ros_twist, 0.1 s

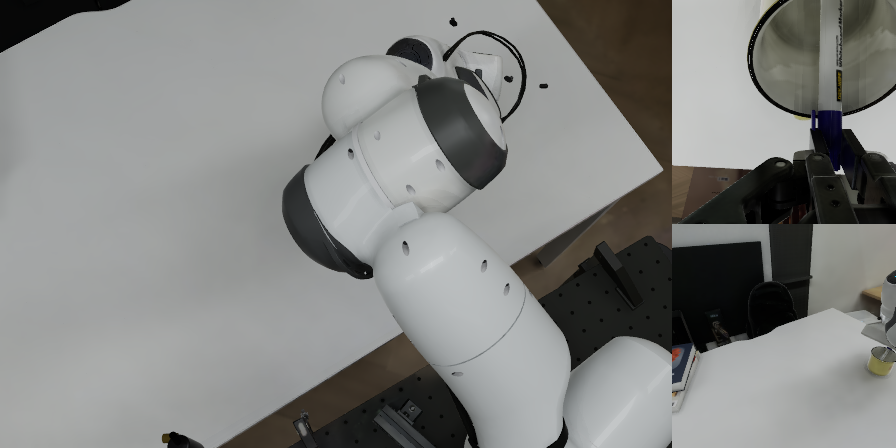R 509 -278 119, 6 -48 -87, 99 12 0, 16. Camera 107 215 1453, 23 -13 -96, -51 -86 0

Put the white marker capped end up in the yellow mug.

twist: {linear: {x: 0.000, y: 0.000, z: 0.000}, angular: {x: 0.00, y: 0.00, z: 0.00}}
gripper: {position: 0.000}
